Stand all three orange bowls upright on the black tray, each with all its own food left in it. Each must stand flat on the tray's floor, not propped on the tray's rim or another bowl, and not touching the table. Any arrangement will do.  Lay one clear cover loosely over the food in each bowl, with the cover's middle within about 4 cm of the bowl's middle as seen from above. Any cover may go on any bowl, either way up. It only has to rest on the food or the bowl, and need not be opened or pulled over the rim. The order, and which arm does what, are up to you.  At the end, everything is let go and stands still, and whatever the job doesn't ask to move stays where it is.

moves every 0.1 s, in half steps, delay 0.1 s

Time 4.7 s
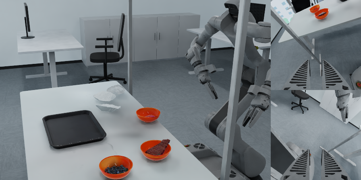C520 R627691728536572440443466425040e629634860 L643690626448571452467535588039e750591713 E500533

B522496494
B522496494
B522497494
B522497494
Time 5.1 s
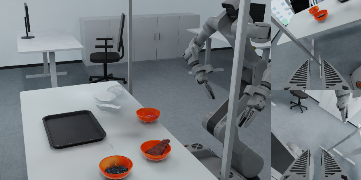C520 R622691727535572440442466426040e626634859 L637690624447571453468535588039e745591710 E500533

B521497494
B521497494
B521496494
B521496494
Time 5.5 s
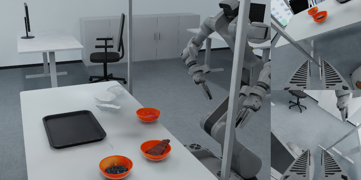C520 R617691726535572439442466426040e623634858 L631690623447571453469535588039e740591708 E500533

B522496494
B522497494
B522497494
B522497494
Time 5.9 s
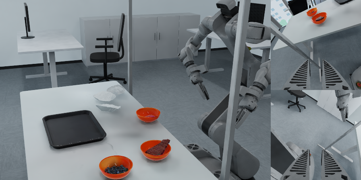C520 R612691725534572439441466427040e619634857 L625690622446571454470535589039e734591705 E500533

B522497494
B522496494
B521496494
B521496494
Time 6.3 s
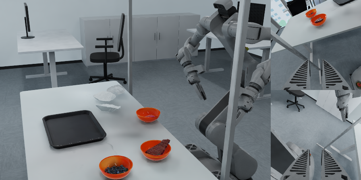C520 R607691724533572439440466428040e616634856 L618690621446571455472535589039e729591703 E500533

B521497494
B521497494
B522497494
B522497494
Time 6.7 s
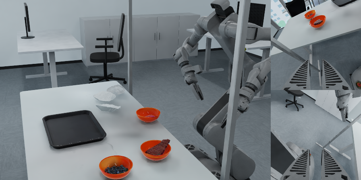C520 R602691723532572438439466428040e612634855 L612690620445571455473535589039e724591701 E500533

B522496494
B522496494
B522496494
B522497494
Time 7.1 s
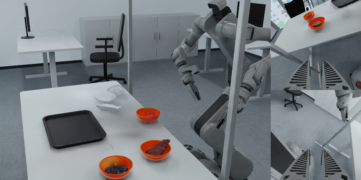C520 R597691722532572438438466429040e609634854 L606690619445571456474535590039e719591699 E500533

B522497494
B522497494
B521497494
B521497494
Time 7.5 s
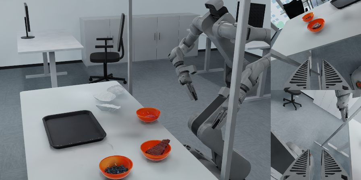C520 R592691722531572438437466430040e605634853 L600690619444571457475535590039e713591696 E500533

B521497494
B521496494
B522496494
B522496494
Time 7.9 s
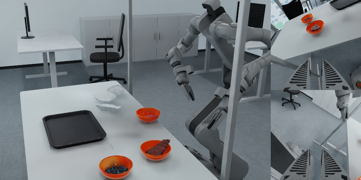C520 R587691721530572437437466431040e602634853 L594690618444571457476535590039e708591694 E500533

B522497494
B522497494
B522497494
B522497494
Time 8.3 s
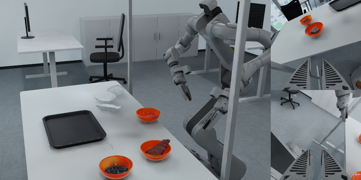C520 R582691721529572437436466431040e598634852 L587690617443571458477535591039e703591692 E500533

B522497494
B522497494
B522496494
B521496494
